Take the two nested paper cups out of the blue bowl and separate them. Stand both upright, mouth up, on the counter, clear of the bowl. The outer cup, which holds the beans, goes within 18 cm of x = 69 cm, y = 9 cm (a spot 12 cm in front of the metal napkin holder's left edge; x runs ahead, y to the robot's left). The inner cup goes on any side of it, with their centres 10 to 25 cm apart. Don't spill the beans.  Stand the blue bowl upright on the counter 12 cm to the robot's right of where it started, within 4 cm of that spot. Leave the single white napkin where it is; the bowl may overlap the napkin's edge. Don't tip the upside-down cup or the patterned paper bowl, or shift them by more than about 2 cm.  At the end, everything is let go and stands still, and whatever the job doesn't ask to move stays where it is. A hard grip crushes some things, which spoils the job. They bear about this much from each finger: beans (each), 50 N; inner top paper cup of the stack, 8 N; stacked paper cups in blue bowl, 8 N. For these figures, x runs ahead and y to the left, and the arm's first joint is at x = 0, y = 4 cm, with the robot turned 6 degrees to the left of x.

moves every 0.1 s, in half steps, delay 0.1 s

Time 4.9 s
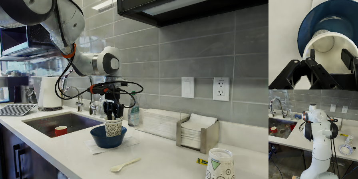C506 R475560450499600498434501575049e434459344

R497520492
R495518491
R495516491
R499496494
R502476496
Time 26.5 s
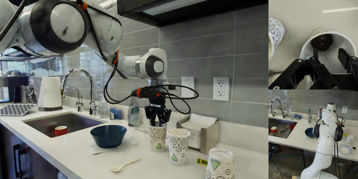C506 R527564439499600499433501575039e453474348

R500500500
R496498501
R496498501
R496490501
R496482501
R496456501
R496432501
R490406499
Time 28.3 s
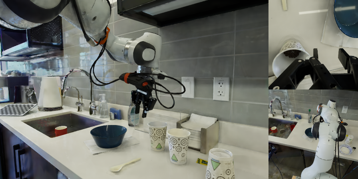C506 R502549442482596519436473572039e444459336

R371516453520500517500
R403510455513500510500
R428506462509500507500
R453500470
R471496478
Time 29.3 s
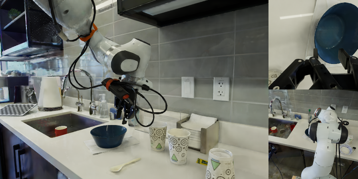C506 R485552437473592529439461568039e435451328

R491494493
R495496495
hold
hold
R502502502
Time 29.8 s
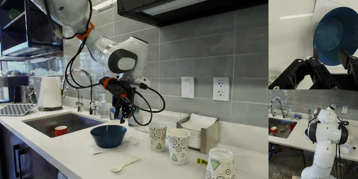C506 R484551436473592529438461568039e434450326

R502502502
R502502502
R502502502
R501502504
R501502504
R501502504
R501502504
R501502504
R501502504
R501502504
R502502502
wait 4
R502498502
R502510502500500500486
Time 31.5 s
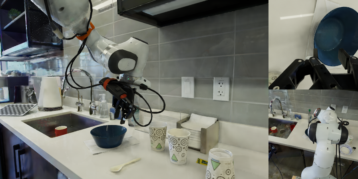C506 R484551436473592529438461568038e435450327

R502522502500500500486
R502552502500500500489
R502576500
R493592505
R487594506
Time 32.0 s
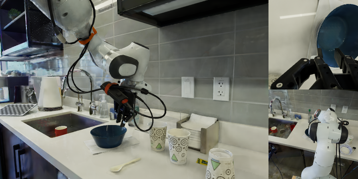C506 R485559437473592529439461568025e437452329

R483576508
R481556508
R481540506
R484522502
R488512498
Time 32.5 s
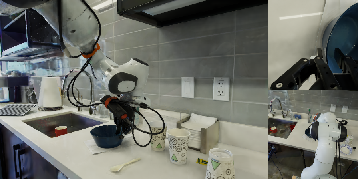C506 R483571439473592529439460568025e441455333

R491506495500500498475
R493502493500500498475
R491502491498500498478
R491502491498500498487
R491502491498500498495
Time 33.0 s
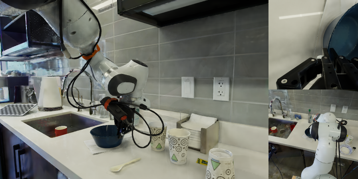C506 R483571440473592529439460568004e441456334

R493502489
R493502489
R493502489
R497502492
R499502492
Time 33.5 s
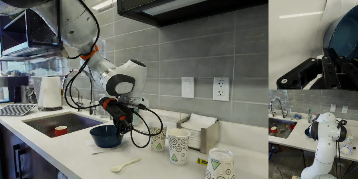C506 R482571439474592529438461568004e440455333

R501502494
R501490496
R502478498
R502464498
R502450500
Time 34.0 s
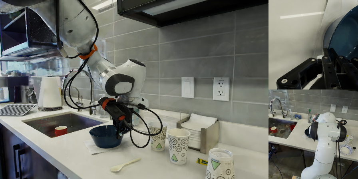C506 R482570438475592529438461568004e439454333

R500452502
R498460502
R498470504
R498480502
R500484502
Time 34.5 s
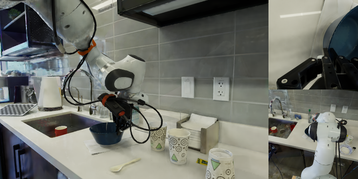C506 R482567438475592529438461568004e438453331

R500484502
R501484504
R503486504
R505490507
R505496505
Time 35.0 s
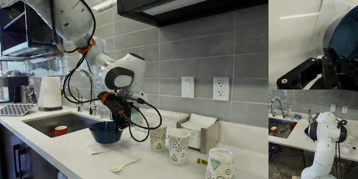C506 R481564438474592529439461569004e437453331

R506502503
R504504502
R504506502
R504506502
R504506502
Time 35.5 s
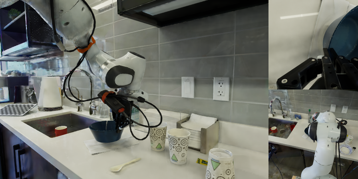C506 R482564438474592528438462569004e437453331

R504504502
R502504502
R502502502
hold
hold
hold
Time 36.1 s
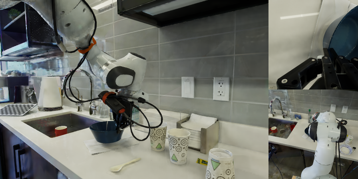C506 R483565438474592528439461569004e438453331

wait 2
R507500489
R517500480
R536500458
R550500438
R551498436
R552496428
R548494428
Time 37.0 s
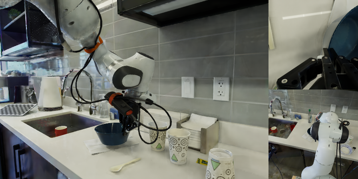C506 R493566430474592528439462570004e440453329

R543492429
R535498436
R525504445
R516508454
R507508461
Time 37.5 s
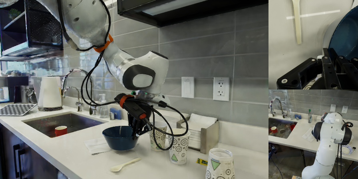C506 R502567420474593528439462570004e442453326

R502508468
R497506475
R494508481
R492512485
R492516487
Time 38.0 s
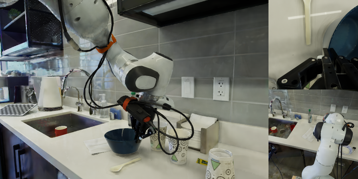C506 R503568417474593527439462570004e443453326

R493520489
R495520491
R497516494
R497512496
R499508496
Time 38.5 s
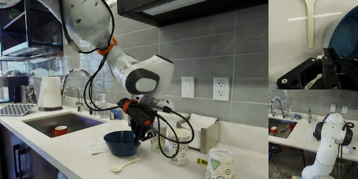C506 R502570416473593526439462569004e443454326

R496508498
R496508498
R496508498
R498508498
R498506498
R496504498
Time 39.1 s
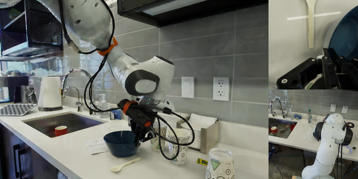C506 R503571416473592528438461568004e443453326

hold
R496498498
hold
hold
hold
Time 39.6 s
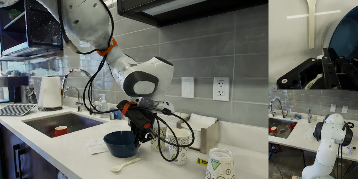C506 R502571416474592529438461568004e443453326

hold
hold
hold
R498500500500500502520
R498500500500500502520
R500500500500500502518
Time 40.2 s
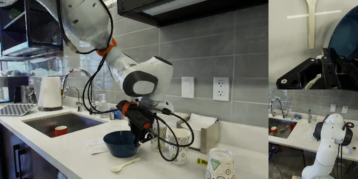C506 R502572416474592529438461568018e443453326

R502496502500500502510
R504496502
R504496502
R504496502
R501496504
R501496504
R501496504
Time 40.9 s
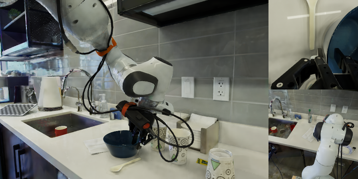C506 R502571416474592529438461568024e443453326

hold
hold
R504492497
R507484493
R514458486
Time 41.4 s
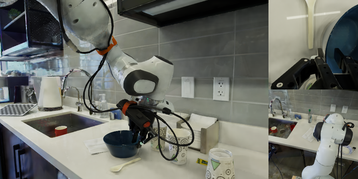C506 R502570416473592529438461568024e442453325

R519434478
R518414468489502491540
R517402460480502479540
R500400456469500472540
R482402455466500467540
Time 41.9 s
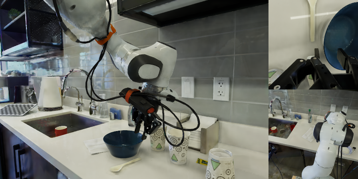C506 R506557412478595523437469571043e438450322

R467408455464500467539
R462414455464500465531
R465436457469500472522
R471456460477500477514
R482482469486500486506
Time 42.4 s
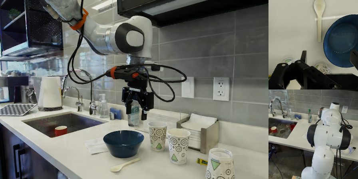C506 R501540407495600503433495574083e428445317

R491498477491500491500
R496508481495500493500
R498510486497498496500
R498508488497498496500
R497508490497498496500
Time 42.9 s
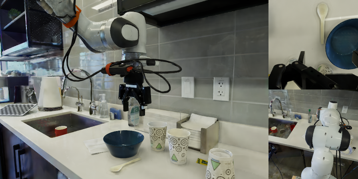C506 R500539405497600500434498575083e425444316

R497506492
R497502496
hold
hold
R501500504
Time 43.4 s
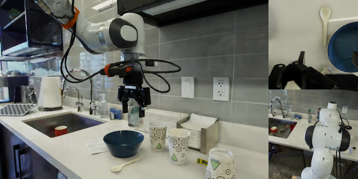C506 R500540403499600498433500574083e425444315

R503502504
R503502504
R504502502
R504502502
hold
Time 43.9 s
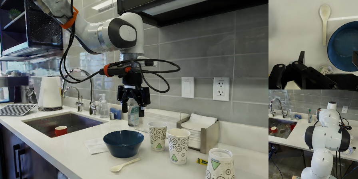C506 R500540403499600499433500574083e424444315

hold
hold
hold
hold
hold
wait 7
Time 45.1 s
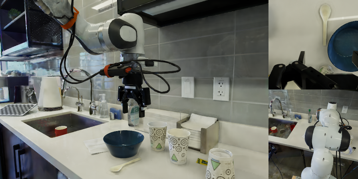C506 R500540403499600499433500574083e425444315

done
